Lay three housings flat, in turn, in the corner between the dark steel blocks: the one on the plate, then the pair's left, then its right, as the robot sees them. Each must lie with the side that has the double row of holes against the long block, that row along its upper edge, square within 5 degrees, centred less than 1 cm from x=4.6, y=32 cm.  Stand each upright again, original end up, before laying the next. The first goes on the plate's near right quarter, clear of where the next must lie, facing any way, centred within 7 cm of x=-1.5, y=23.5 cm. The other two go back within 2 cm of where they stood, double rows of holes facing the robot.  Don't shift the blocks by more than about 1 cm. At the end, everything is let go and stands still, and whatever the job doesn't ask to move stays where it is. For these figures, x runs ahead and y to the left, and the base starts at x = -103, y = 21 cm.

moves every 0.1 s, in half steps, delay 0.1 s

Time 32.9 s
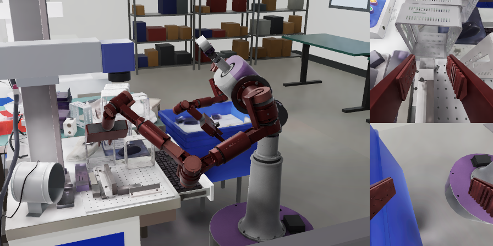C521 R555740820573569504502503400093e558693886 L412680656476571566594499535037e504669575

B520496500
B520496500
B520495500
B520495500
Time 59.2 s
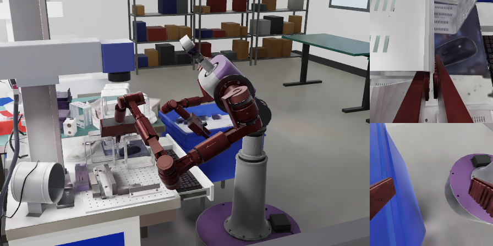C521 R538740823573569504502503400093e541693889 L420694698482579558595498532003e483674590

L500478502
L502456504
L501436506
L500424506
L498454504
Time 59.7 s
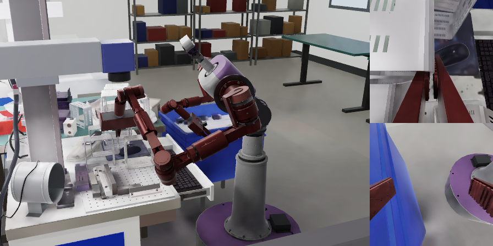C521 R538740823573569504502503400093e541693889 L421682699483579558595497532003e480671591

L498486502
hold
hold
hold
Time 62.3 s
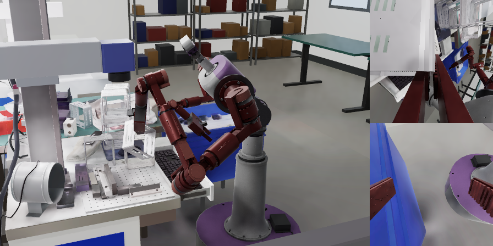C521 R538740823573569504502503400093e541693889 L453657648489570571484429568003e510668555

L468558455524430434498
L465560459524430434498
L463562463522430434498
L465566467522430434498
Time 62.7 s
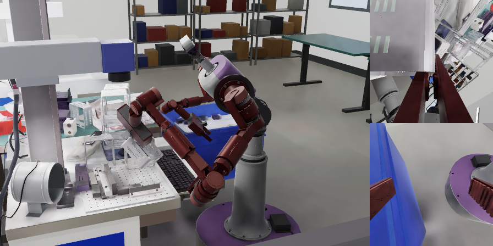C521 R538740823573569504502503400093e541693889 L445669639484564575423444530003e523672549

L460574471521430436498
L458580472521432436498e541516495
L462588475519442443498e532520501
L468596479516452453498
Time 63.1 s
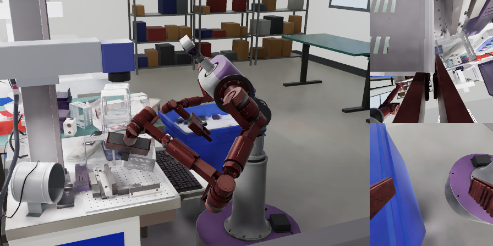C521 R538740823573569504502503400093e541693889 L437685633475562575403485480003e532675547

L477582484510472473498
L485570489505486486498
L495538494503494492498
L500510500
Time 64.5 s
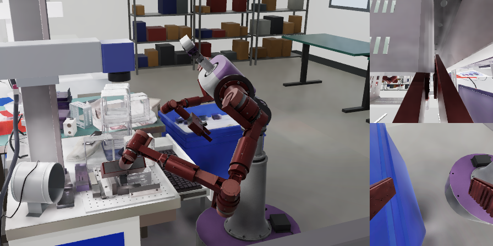C521 R538740823573569504502503400093e541693889 L433704630473562574406501465003e536679548

L500502500498500500514
L500502500498500502513
L500500500500500502505
hold
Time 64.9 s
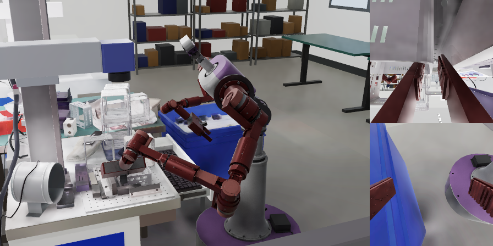C521 R538740823573569504502503400093e541693889 L433703630473562574406501465016e537678548

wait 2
L505484482
L513470463
L516460451
L518456447
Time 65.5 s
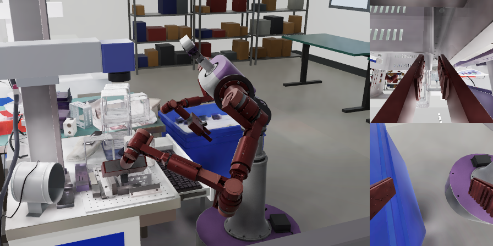C521 R538740823573569504502503400093e541693889 L435698624473562574406501465016e540676546

L537466471498500498518
L554482498494500498518
L569492518492500497505
L574500526492500497500
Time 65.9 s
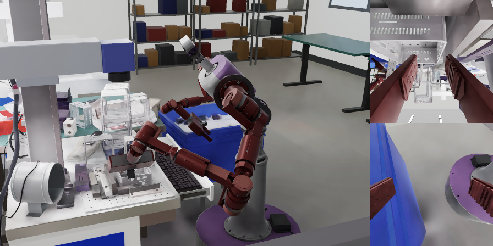C521 R538740823573569504502503400093e541693889 L445693622474564572406501465034e547671542

L574506532492500497500
L573510536490500495500
L571512534490500497500
L564512531492500497500
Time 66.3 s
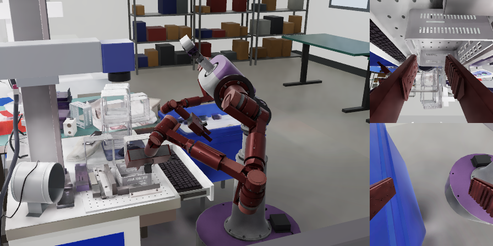C521 R538740823573569504502503400093e541693889 L461694630475570567406500465034e556666539

L537510519
L510502503
hold
hold
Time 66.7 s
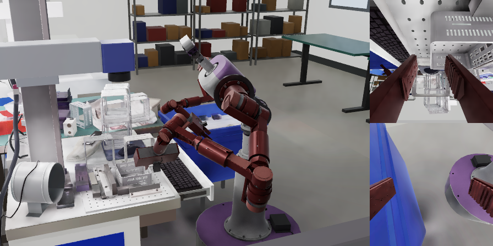C521 R538740823573569504502503400093e541693889 L465695631476571566406500465034e559664538

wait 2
L495518518
L489536535502500502500
L487542541
L487542539
L489532531
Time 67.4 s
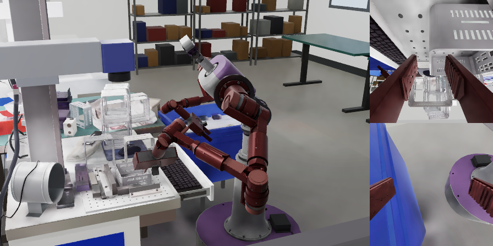C521 R538740823573569504502503400093e541693889 L463703639475571566406500465034e556667540

L492524525
L497512514500502500467
L500502504500502500467
L500500500500500500488
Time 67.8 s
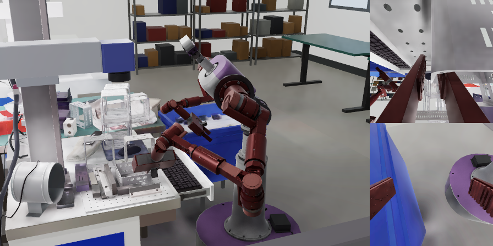C521 R538740823573569504502503400093e541693889 L462706642476571567406500465003e554671541

hold
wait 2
L492496495
L485492493
L479494490
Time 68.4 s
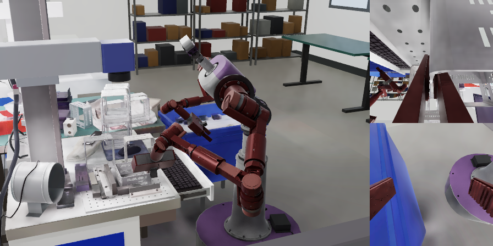C521 R538740823573569504502503400093e541693889 L461706641476571566406501466003e553671542

L477498488
L483502493e491516509
L486506495e495516508
L494504499
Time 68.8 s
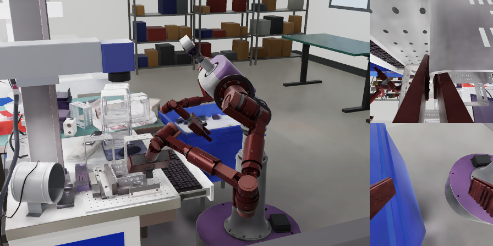C521 R538740823573569504502503400093e541693889 L456706639476571566406500465003e550673543

hold
L500500500500498500531
L498500500500498500531
L500500500500500500515
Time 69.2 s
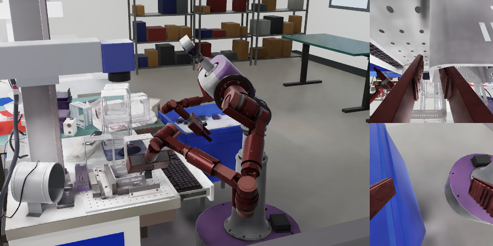C521 R538740823573569504502503400093e541693889 L456706639475571567406500465033e550673543

hold
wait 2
L503486484
L508474471
L513466465
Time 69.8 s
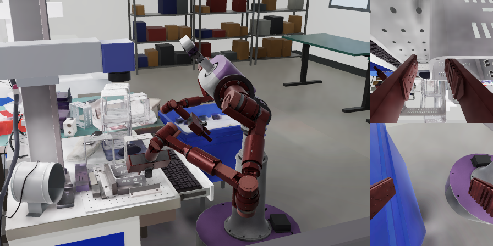C521 R538740823573569504502503400093e541693889 L457703636475570567406500465033e552672542

L515460461
L508476477
L501494492
hold
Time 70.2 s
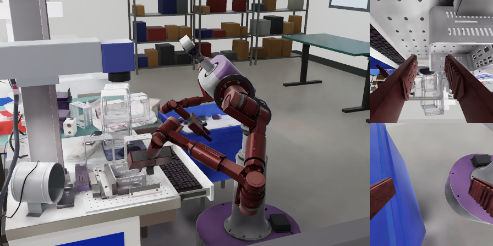C521 R538740823573569504502503400093e541693889 L459698631475570566406500465033e554669540

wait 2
L497514512
L492526525500502500500
L492530529
L492530529
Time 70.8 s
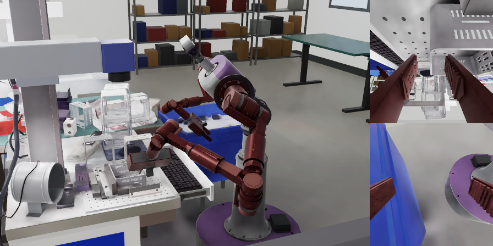C521 R538740823573569504502503400093e541693889 L458702635476571567406500466033e552671541

L494524524
L495518518
L497510510500502498467
L500502502500502498467
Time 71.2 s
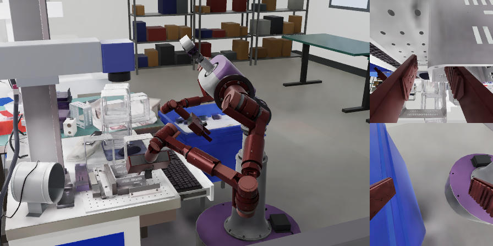C521 R538740823573569504502503400093e541693889 L456706639477571567406501466012e550673543

L500500500500500500488
hold
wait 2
L508496505
L517492507
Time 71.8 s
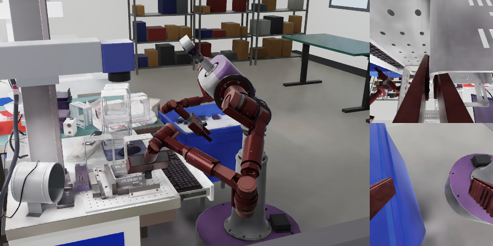C521 R538740823573569504502503400093e541693889 L457706639477571567406501466003e550673543

L521494510
L521498510
L517504507e512508503
L512508505e510510505
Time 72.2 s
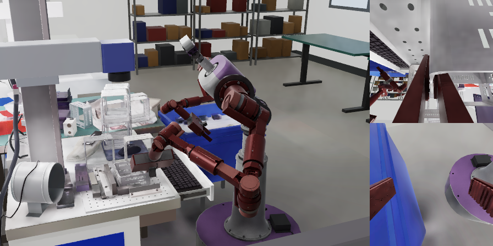C521 R538740823573569504502503400093e541693889 L461706641477571566406501466003e552673543

L506506504
hold
L500500500500500500520
L500500500500500500520
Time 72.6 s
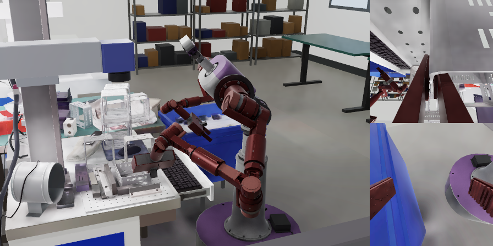C521 R538740823573569504502503400093e541693889 L462706641477571567406501466014e553674543

L500500500500500500508
hold
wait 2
L507484485
L513466469
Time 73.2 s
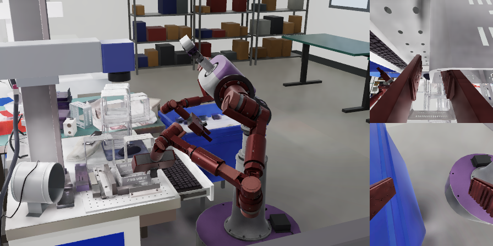C521 R538740823573569504502503400093e541693889 L462705641477571567406501466022e554672542

L514456457
L514452451
L490462453502500500493
L463474457504500500493
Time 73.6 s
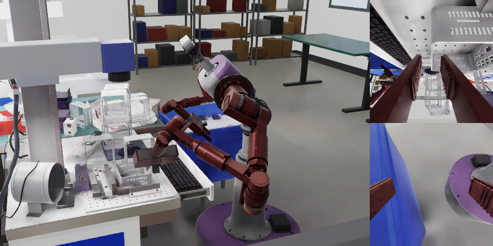C521 R538740823573569504502503400093e541693889 L464696631477570567406501466019e557668540

L441484461508498503500
L429490462510498505500
L425498465510500503500
L420502469508500503500
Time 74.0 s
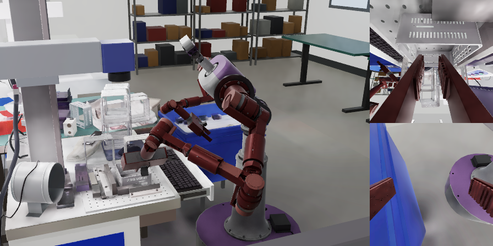C521 R538740822573569504502503400093e541693888 L450694622475566571406501466017e551672542

L424504473508500503500
L432506476508500503500
L463504489
L490500499
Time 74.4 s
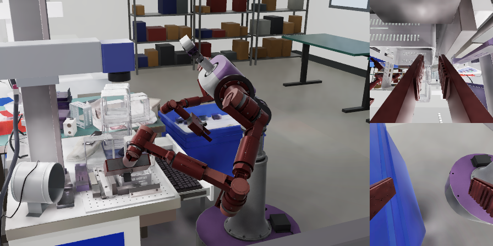C521 R538740823573569504502503400093e541693888 L437695617473562574406501465017e542676545

hold
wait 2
L492514517
L485530535502502500500
L486536543
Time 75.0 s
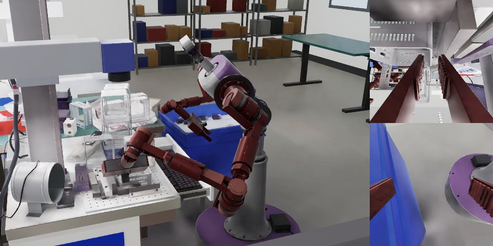C521 R538740822573569504502503400093e541693888 L435697621474561575406501466017e540678547

L486536545
L489530537
L494522526
L497512514500500500484
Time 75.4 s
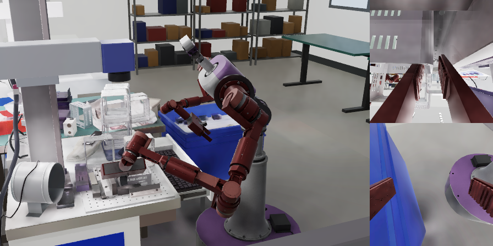C521 R538740823573569504502503400093e541693888 L433704629474561575406501467017e537681549

L500502504500500500484
hold
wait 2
L502490500
L504478502
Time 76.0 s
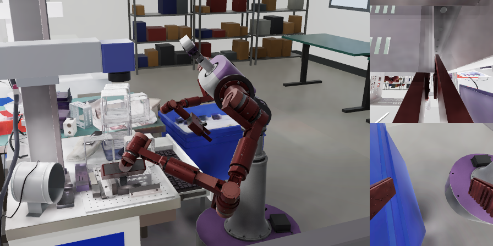C521 R538740823573569504502503400093e541693888 L433704629474561575406501467003e536681550

L505472506
L505466506
L502478504
L500494500
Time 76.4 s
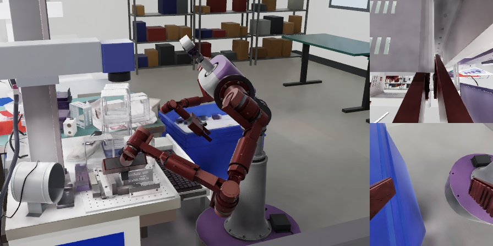C521 R538740823573569504502503400093e541693888 L434699631474561575406501467003e536680549

hold
hold
L509466509495512512498
L521432518492524521498
L528414524489540539498
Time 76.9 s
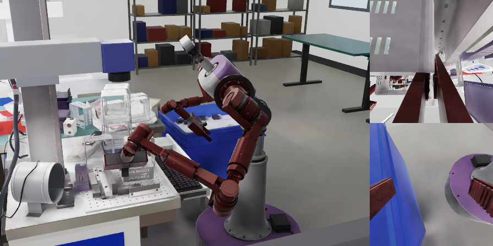C521 R538740822573569504502503400093e541693888 L437692632476562575403493476003e533679549

L534414525484552551498
L538418527481560557498
L538424527481566563498
L536430529480566565498
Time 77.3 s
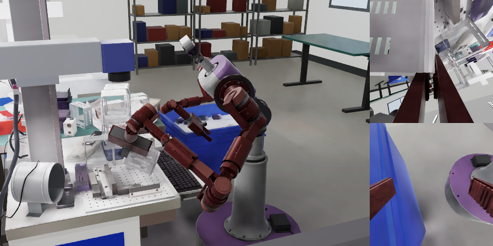C521 R538740822573569504502503400093e541693888 L444675637484563576415452522003e525676550

L533438531479566562498
L531442533479566562498
L531440537480566565498
L529442539480566565498
